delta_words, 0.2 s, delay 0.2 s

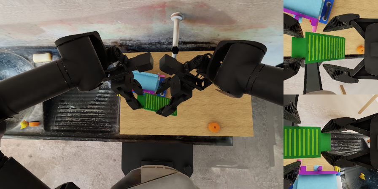R -3 683 46, -62 70 -35, 3 46 89, 86. L -61 672 53, 38 81 -44, -3 -47 -88, 46. Camera 890, -9 99 12, 100 9 0

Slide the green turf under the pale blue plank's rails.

R right 19 up 22 away 11 tipaway 0 open 1 L right 0 tipaway 0 close 46
